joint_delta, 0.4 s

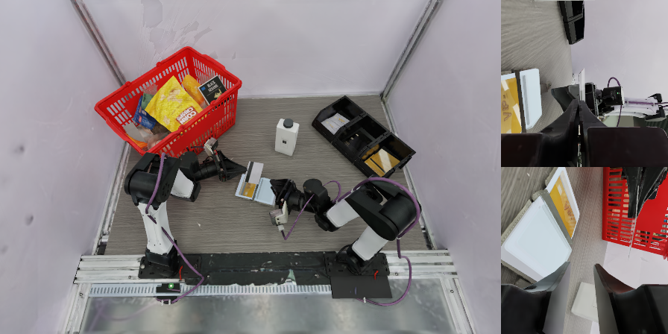R joints 39 94 14 59 -25 -89, 263 -45 65, 40 86 -32, 29 21 93, 28. L joints -14 114 33 75 55 -83, 316 62 107, 35 -93 -6, 0 -7 100, 0. Camera -171 10 952, 50 2 -86, -1 -100 -3

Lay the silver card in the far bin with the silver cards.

R489513504628437446499
